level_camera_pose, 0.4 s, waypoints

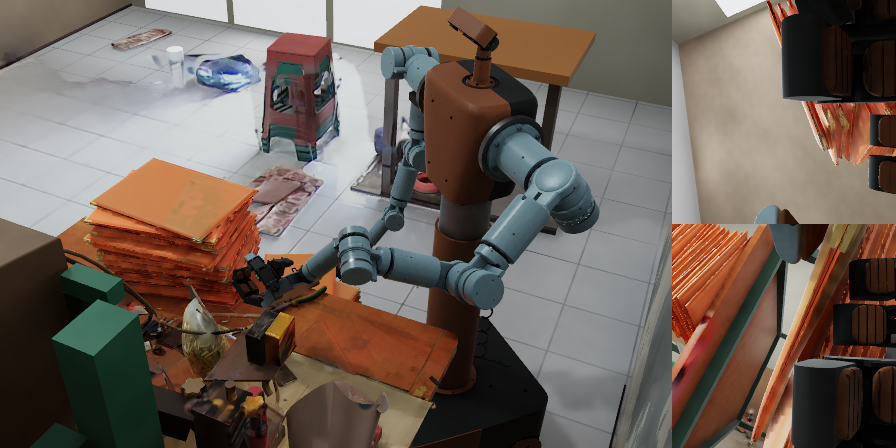R -32 1505 1967, -55 -49 -67, 26 -87 42, 21, tips -72 -74 107, -73 -110 110, -45 -106 100, -14 -81 62, 5 -92 53. L -195 998 1305, -59 -55 59, -35 84 42, 56, tips -75 73 109, -82 139 115, -59 151 113, -12 83 62, 8 92 53. Camera 1221, 0 56 83, 100 0 0
R492876742445451433526413542021t500500500i500500500m500500500r500500500l500500500 L451750576441445559465584542056t500500500i500500500m500500500r500500500l500500500

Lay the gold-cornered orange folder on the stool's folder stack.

R492876742445451433526413542011 Lr500500499
